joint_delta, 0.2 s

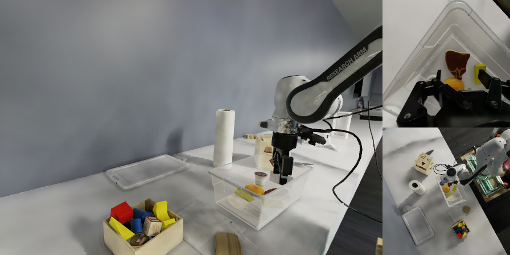R joints 1 -21 -9 -158 -6 138 -39, 372 -51 70, 1 0 -100, -60 80 -1, 80. Camera 135 594 359, 72 -67 -19, -67 -74 3

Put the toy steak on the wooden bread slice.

R503544496494506545497499
